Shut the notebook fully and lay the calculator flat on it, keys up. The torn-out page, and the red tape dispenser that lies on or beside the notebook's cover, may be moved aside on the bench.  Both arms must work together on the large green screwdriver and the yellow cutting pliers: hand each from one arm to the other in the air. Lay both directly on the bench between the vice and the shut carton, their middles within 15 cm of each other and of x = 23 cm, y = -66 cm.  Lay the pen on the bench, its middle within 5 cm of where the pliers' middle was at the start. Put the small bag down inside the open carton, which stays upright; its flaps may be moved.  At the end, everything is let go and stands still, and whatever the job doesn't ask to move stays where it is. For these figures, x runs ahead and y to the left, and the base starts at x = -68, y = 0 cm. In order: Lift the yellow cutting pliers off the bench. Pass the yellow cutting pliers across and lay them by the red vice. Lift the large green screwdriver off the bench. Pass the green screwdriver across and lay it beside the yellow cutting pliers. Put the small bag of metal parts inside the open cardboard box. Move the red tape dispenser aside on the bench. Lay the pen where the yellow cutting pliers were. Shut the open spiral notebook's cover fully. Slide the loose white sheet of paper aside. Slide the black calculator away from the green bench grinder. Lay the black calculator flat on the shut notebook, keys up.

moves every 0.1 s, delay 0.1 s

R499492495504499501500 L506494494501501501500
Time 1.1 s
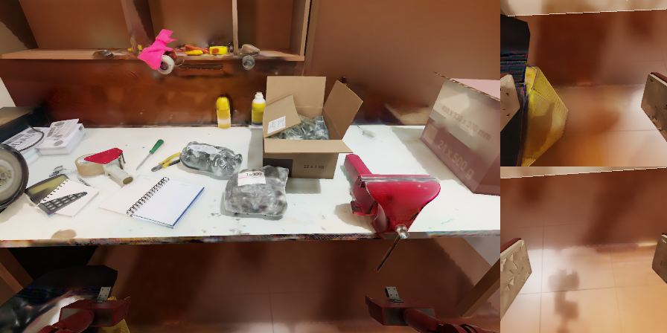C532 R604692354500574567600500500074e609645231 L395694354497573568600503501074e393645231 E500532

R501483491508497501500 L511492486501502501500
R500469482514495501500 L521483475502504503500
R499457475520493502500 L530474467504506504500
R498450469524492503500 L534463468504507503500
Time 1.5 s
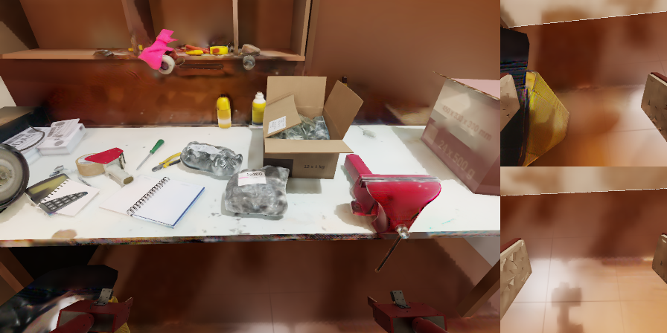C533 R602682348494562578600502507074e614644221 L401686348498570572600507496074e394645226 E500532

R498446466525491503500 L534454473503507501500
R498443467525491504500 L531447483501508498500
R499442469524491504500 L528444490500508496500
R501440473522492504500 L525440498500507494500
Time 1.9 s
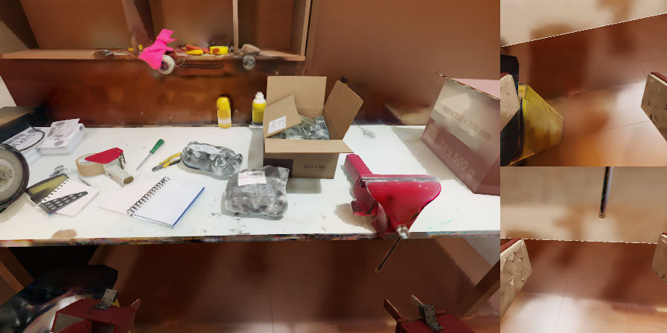C533 R600655334478524594597504522074e639630200 L418661339509566574598507483074e397645224 E500532

R502438476521492504500 L523439501500507493500
R502436479520492505500 L521437504499508492500
R502435481519493505500 L518436505498508491500
R502434483518493504500 L514434506498510491500
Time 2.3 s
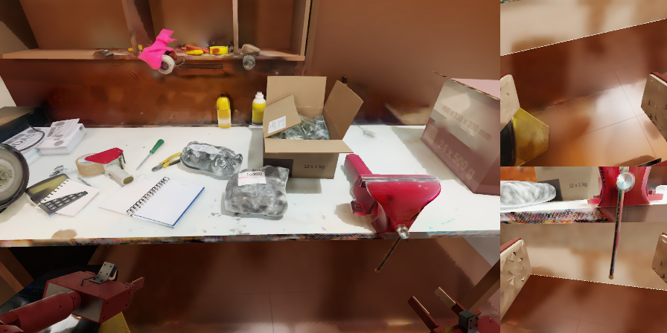C533 R601629325467494594594504533074e661612199 L426634339524565572596496471074e397641245 E500532

R502434485517493505500 L511433506497511490500
R503434486517493506500 L507432507496512489500
R503434487516493506500 L504431508496513489500e504453572
R503433487516494505500 L503435507496512489500e503451562
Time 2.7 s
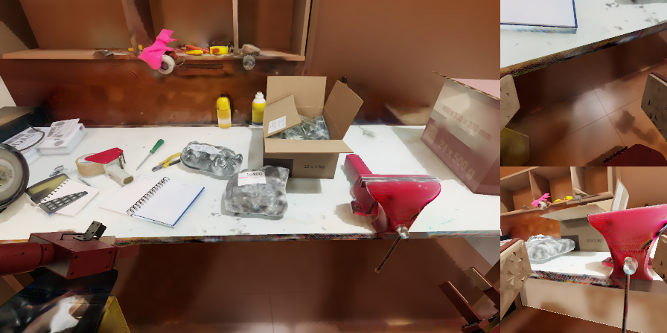C533 R602602319460469586590504543074e669601200 L429606342546564562587481455074e397628274 E500532

R504433487516494505500 L503439506495512489500
R503439488514494505500 L501456505496509492500
R502444489513494505500 L500471504498505495500
R502459491510496504500 L500488502498502497500
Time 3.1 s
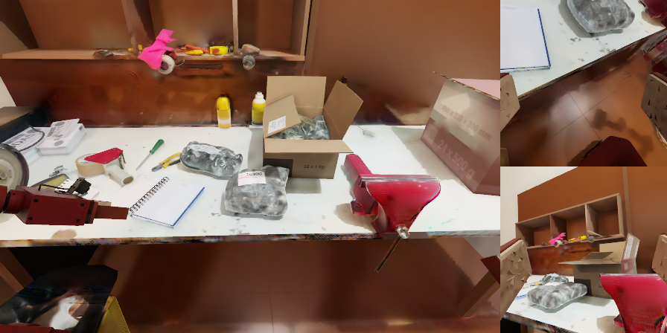C533 R604579315457451576587502550074e672595202 L431587344560560553578470445074e397613290 E500532

R501472494507498502500 L500498500
R499486497504499501500 L500502500
R499495498 L500502500
R499499498 L500503500
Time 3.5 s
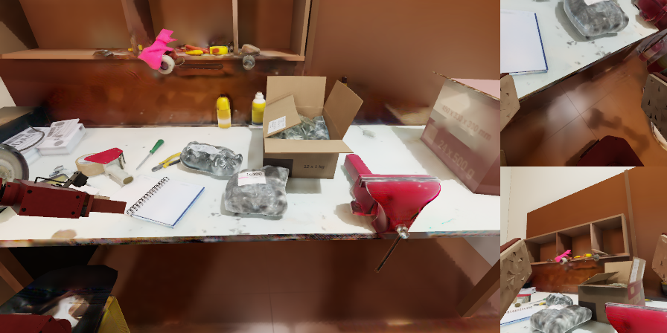C533 R605569314458443570585501552074e673594203 L431585344562560552577468445074e397610292 E500532

R499499499 L500503500
R499499499
R499499498
R499499499
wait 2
L501498500e500499500
L503492503502500500500e498496502
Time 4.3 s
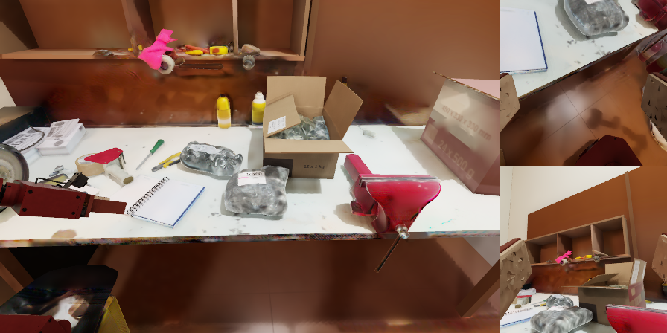C533 R604568314457443570585501552074e673594204 L431585344562560551577467445074e397609293 E500532

L506484506505499501500e496493504
L510475508508499501500e495488507
L513468509509499501500e493484509
L517461510511499501500e492480510
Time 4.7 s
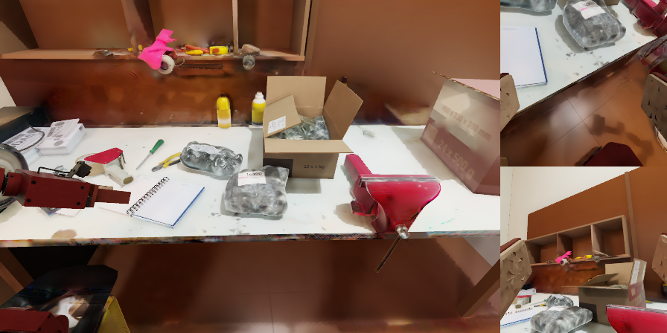C533 R604568314457443570585501552074e673594204 L434578346561556556578472444074e395606294 E500532

L521455510513499501500e490476511
L526451507514500501500e489473512
L530448504515501501500e489469512
L535447501516501501500e488466511
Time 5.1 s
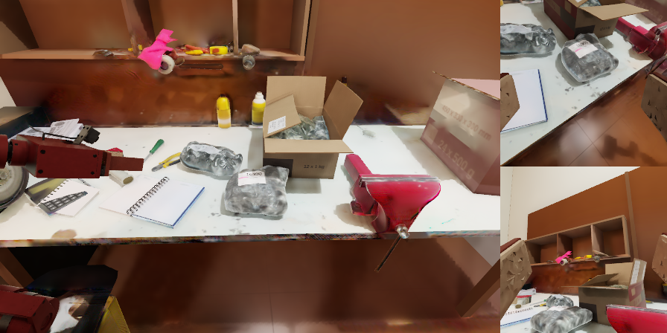C533 R604568314457443570585501553074e673594204 L446556350560544567578486439074e391594299 E500532

L539448497517502501500e487463510
L542451493517504502500e487461508
L545455489516505502500e487458507
L548461486515506502500e487456504
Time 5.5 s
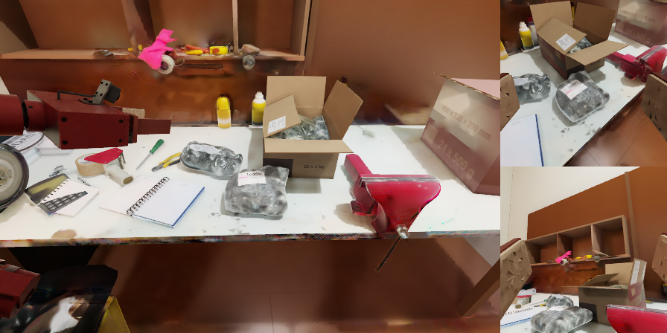C533 R604568314457443570585501553074e673594204 L462538348562530572576500435074e386580303 E500532

L548470484514506502500e487455502
L548479482513507503500e487455499
L546488482511508504500e487454496
L542496484509508504500e487454494
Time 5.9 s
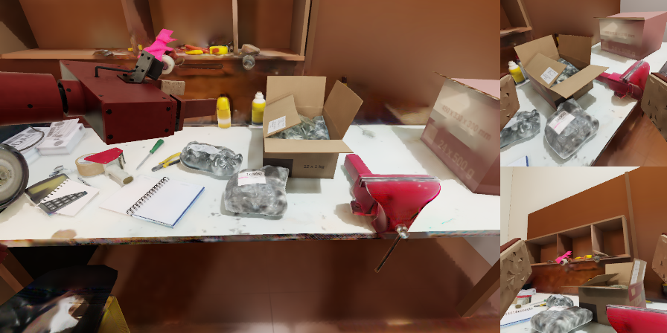C533 R604568314457443570585501553074e673594204 L483527341569518570568516429074e381561303 E500532

L537505487507508505500e488456491
L531512491505508505500e488457489
L524519495502508505500e488458486
L516524499499507506500e489460484
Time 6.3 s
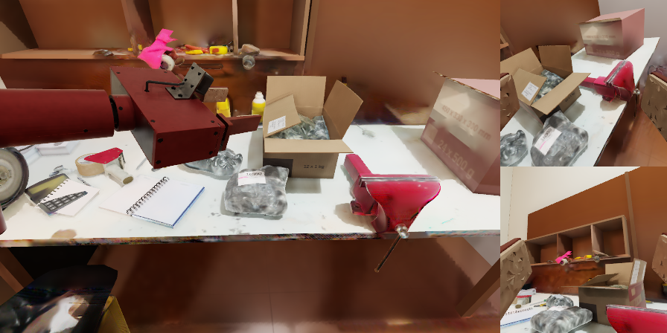C533 R604568314457443570585501553074e673594204 L499532336577519561556526422074e376541298 E500532

L508525503497505505500e490462483
L501526506495504504500e490464481
L494527508494503504500e489467480
L487525510493502503500e489470479
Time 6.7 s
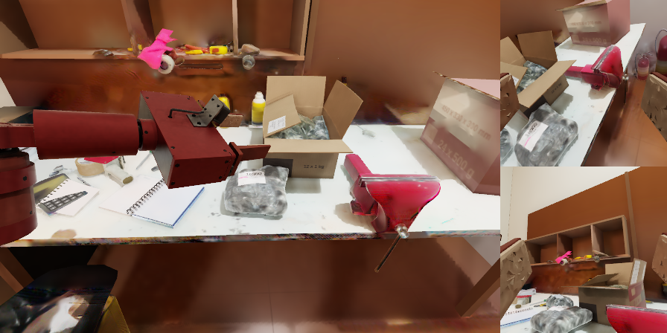C533 R604568314457443570585501553074e673594204 L501543338579527555550524417074e372528292 E500532

L481522511491501501500e489472479
L477519511490500500500e489475479
L475516510490499500500e490478479
L473512509490499499500e491480480
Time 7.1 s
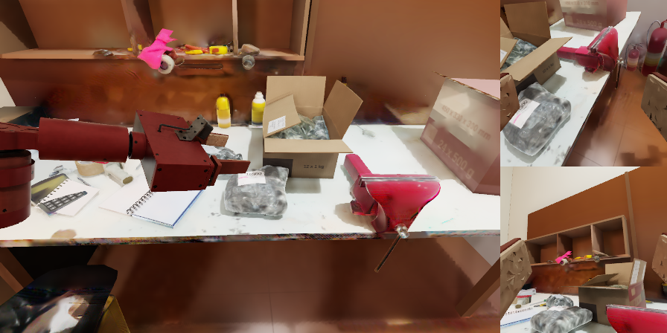C533 R604568314457443570585501553074e673594204 L491554343579537549549511414074e367516282 E500532

L472509508489498497500e490482480
L472506507489498496500e491485482
L473504505491499497500e492487483
L475501503491498496500e492488484
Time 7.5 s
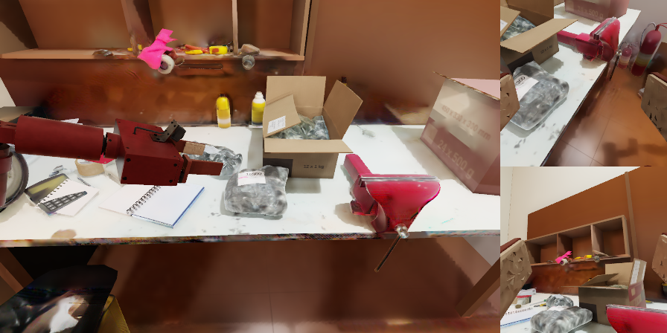C533 R604568314457443570585501553074e673594204 L481557345579540545551496414074e364510276 E500532

L478499502492498496500e493491486
L480498501493498496500e494493488
L483499501494498496500e495494490
L487498500495499497500e496496492
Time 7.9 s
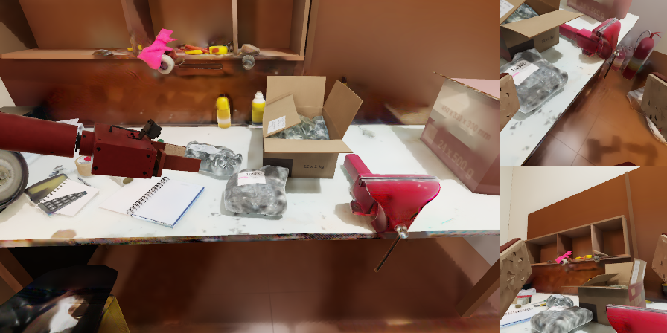C533 R604568314457443570585501553074e673594204 L471557346581541543553481417074e361506270 E500532

L491498500497499498500e497497494
L495499500e498498497
Le500499499
hold
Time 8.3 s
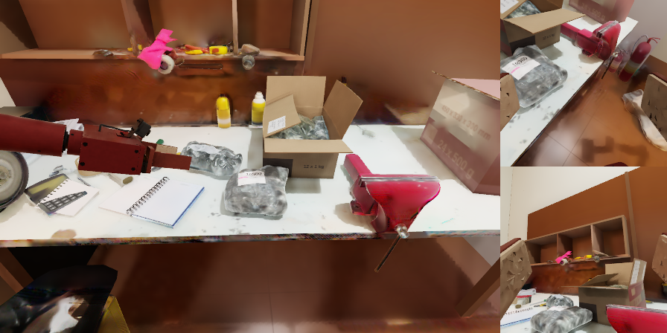C533 R604568314457443570585501553074e673594204 L469557346581540542554478418074e360505268 E500532

hold
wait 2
R500499500500499499500e502496500
R501497501500498498500e504490501
R502493501499498496500e506484501
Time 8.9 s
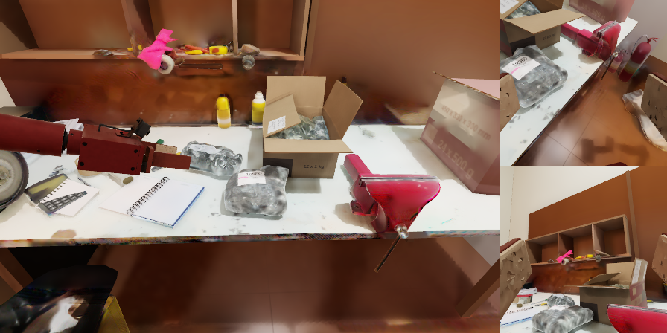C533 R604568314456443569584500554074e674592204 L469557346581540542554478418074e360505268 E500532

R502489501499497494500e509476501
R501486501499495492500e511468503
R500482502499494491500e511462504
R498479502499494489500e510455505
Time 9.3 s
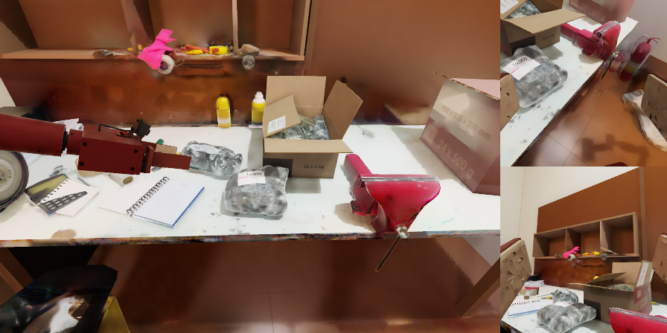C533 R605563314447448567581494559074e677581204 L469557346581540542554478418074e360505268 E500532

R496476502499494487500e508448505
R495473502498494486500e504442503
R489475502496492485500e500436504
R485474501495493483500e495433504
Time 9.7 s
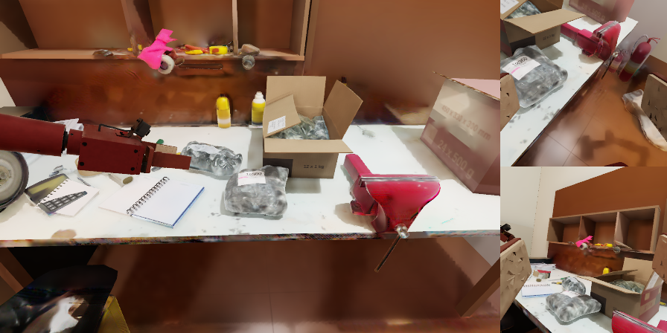C533 R603552315433461563572482567074e680560206 L469557346581540542554478418074e360505268 E500532

R480474501494493482500e489430503
R476474500494493481500e482429504
R471477500493494480500e475429504
R466480499493495480500e467430503
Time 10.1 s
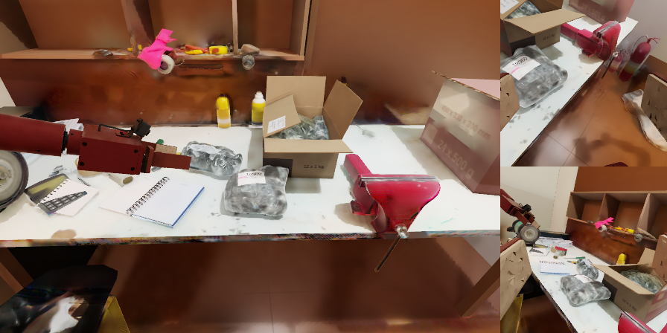C533 R594542315419486557559472576074e674531208 L469557346581540542554478418074e360505268 E500532

R463485499493496480500e460432503
R460490499491498480500e453436503
R458495498491499480500e448442502
R457500497492499479500e443448502
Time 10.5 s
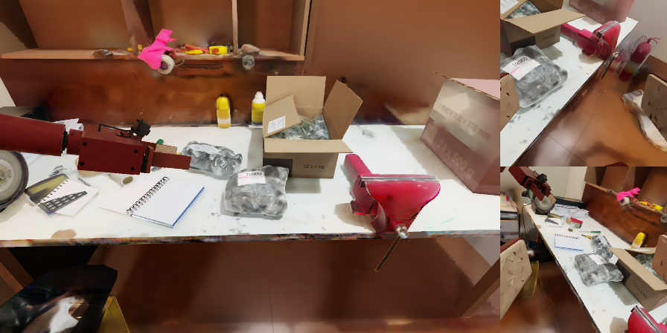C533 R576535314417520552545467583074e654502210 L469557346581540542554478418074e360505268 E500532

R457505496492500480500e440454502
R457510496492501481500e438461502
R459515496493502482500e437468502
R463519496494502482500e438475502
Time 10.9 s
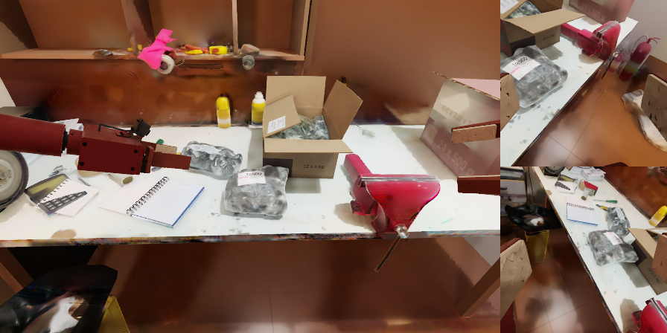C533 R560538313425544550538467586074e633486210 L469557346581540542554478418074e360505268 E500532

R466522496494502484500e441481502
R470523497495503485500e445487502
R474524497495503487500e449491501
R478523497496503488500e455495501
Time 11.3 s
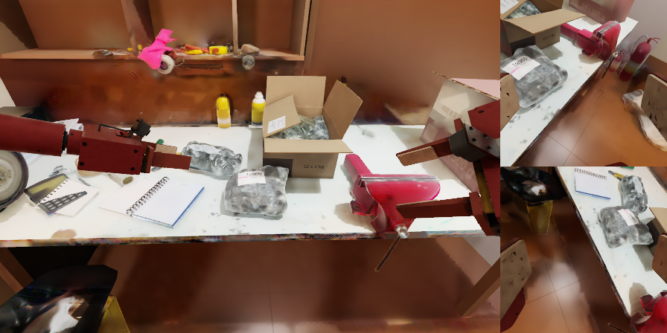C533 R547547311439564548534466588074e610478211 L469557346581540542554478418074e360505268 E500532

R483521497497503490500e462498500
R487517497498502492500e470500500
R491513498498502495500e478500500
R495508499499501497500e487500501
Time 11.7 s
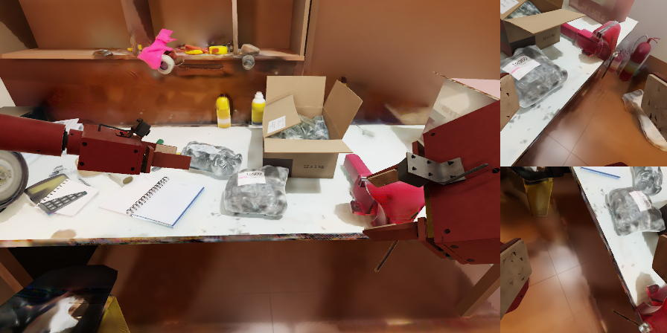C533 R540555310450573546533466588074e595477211 L469557346581540542554478418074e360505268 E500532

R498503500e495500500
hold
hold
hold
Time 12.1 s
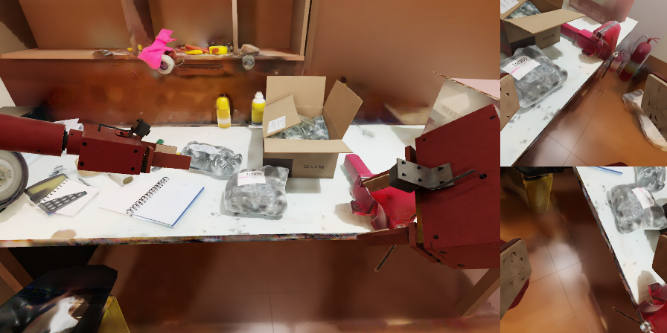C533 R539556310451574546533466588074e593477211 L469557346581540542554478418074e360505268 E500532

hold
B505501501
B510502501
B514503501
B518504501
B519504501
B519505501
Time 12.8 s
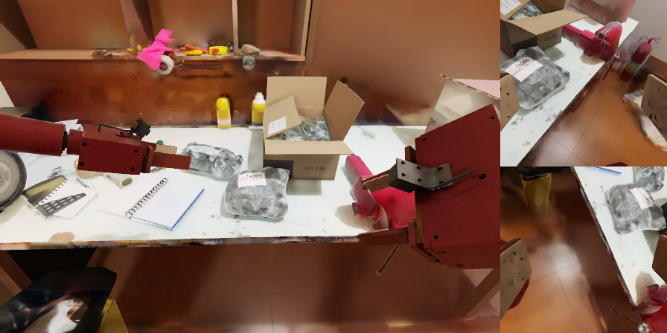C532 R540551310451574546533466588074e594472211 L470552346581540542553478418074e361500268 E500532

B519505501
B519505501
B519505500
B519504500
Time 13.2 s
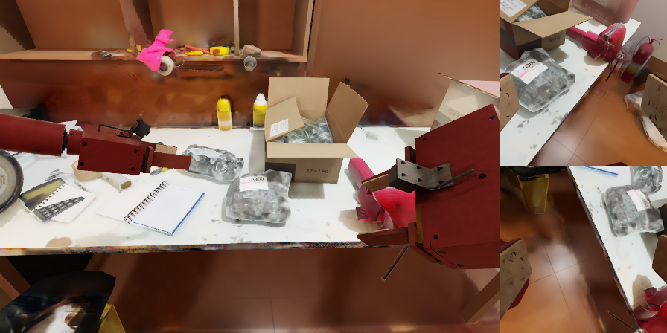C533 R539558309452574547534466588074e591479209 L469559346581540542553478418074e359507269 E500532

B519504501
B519504501
B519505501
B519505501
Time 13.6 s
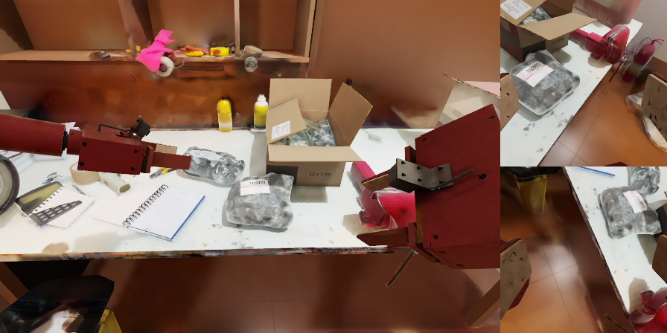C533 R539554309452574547533466588074e592475210 L469555346581540542553478418074e360503268 E500532

B519505501
B519505501
B519504500
B519504500
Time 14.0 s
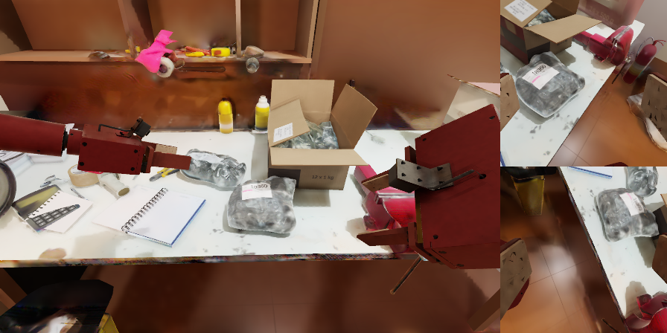C533 R539556311451574546533466588074e592477212 L469557347581540542554478418074e360505269 E500532

B519504501
B519505501
B519505501
B519505501
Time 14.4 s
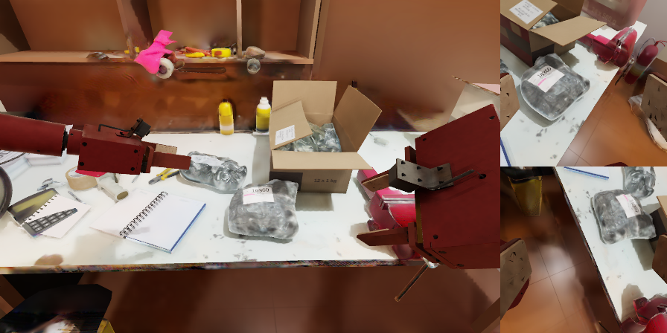C533 R540555312452574547533466588074e593476213 L470556349581540542553478418074e361504272 E500532

B519505501
B519504500
B519504500
B519504501
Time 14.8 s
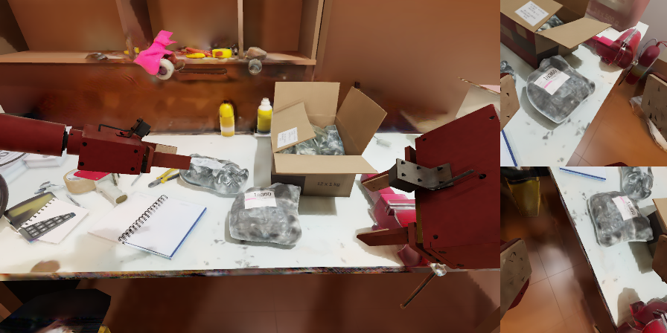C533 R539556309452574547533466588074e592477210 L469557346581540542553478418074e360505268 E500532

B519505501
B520505501
B520505501
B520505501
